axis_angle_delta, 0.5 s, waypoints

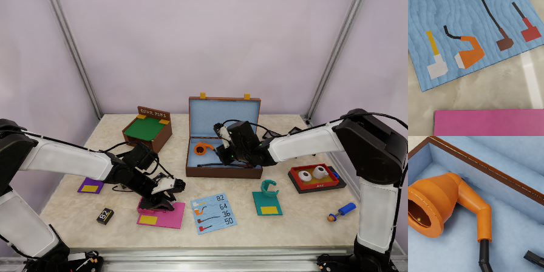R 388 -48 87, 69 41 -60, 55 -83 7, 30. L 184 126 43, -8 -66 -74, -99 12 0, 26. Camera -172 28 638, 76 -1 -65, -1 -100 1

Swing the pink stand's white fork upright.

right position: 0.0 0.0 0.0; rotation: -0.11 0.45 -0.89 0.3; gripper: 3.1
left position: -0.1 -0.2 0.4; rotation: -0.81 -0.03 -0.59 0.9; gripper: 4.8
